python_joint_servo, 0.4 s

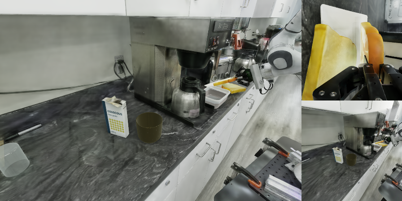R joints -41 17 1 -132 109 138 -55, 539 -305 91, 85 13 -50, 50 5 86, 12. Camera 53 634 438, 75 -46 -48, -53 -85 -1
arm.servo_j([-0.722, 0.288, 0.024, -2.299, 1.897, 2.405, -0.951])
arm.gripper.move(0.012)

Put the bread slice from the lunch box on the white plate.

arm.servo_j([-0.728, 0.360, 0.024, -2.257, 1.982, 2.354, -1.052])
arm.gripper.move(0.000)
